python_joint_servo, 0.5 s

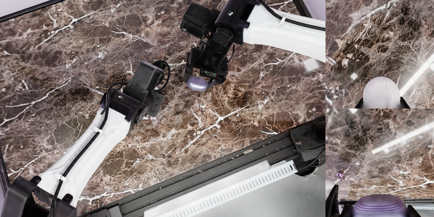R joints 43 122 103 -70 -25 71, 277 -81 97, -26 33 -91, -55 -82 -15, 64. L joints -49 112 78 -33 -1 0, 299 61 57, 25 -28 -93, -74 -67 0, 40. Camera 126 91 766, 17 -7 -98, -37 -93 0
right.servo_j([0.757, 2.132, 1.792, -1.217, -0.428, 1.245])
right.gripper.move(0.064)
left.servo_j([-0.852, 1.963, 1.370, -0.583, -0.014, -0.004])
left.gripper.move(0.040)

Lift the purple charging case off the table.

right.servo_j([0.653, 1.966, 1.618, -1.179, -0.733, 1.369])
right.gripper.move(0.060)
left.servo_j([-0.885, 2.234, 1.736, -0.649, -0.010, 0.013])
left.gripper.move(0.036)
